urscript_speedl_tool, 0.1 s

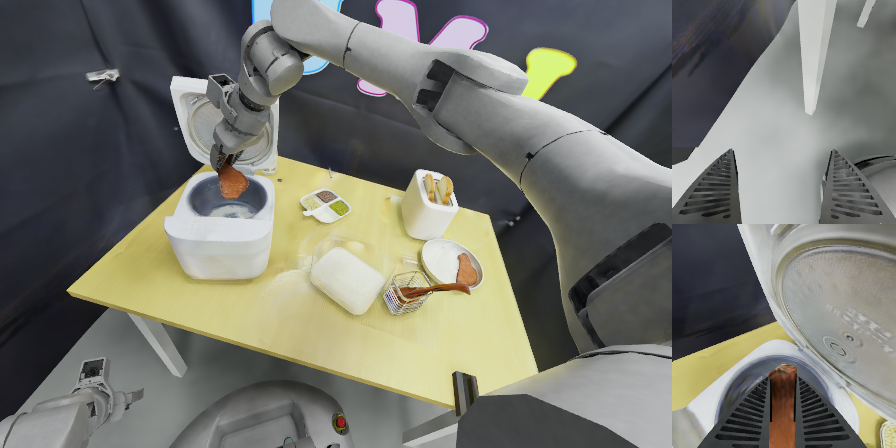R -212 422 593, -40 87 30, 60 0 80, 29. L -411 883 170, -28 92 28, 93 18 33, 119. Base. Head -21 46. Camera 656, 13 69 71, 98 -18 0

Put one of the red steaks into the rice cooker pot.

speedl(in_tool([-0.008, 0.015, 0.033, -0.03, -0.02, -0.08]), a=5) # right
rq_move(255) # right
speedl(in_tool([0.000, 0.000, 0.000, 0.00, 0.00, 0.00]), a=5) # left
rq_move(2) # left
set_base([0.000, 0.000, 0.00])
set_head([0.00, 0.00])
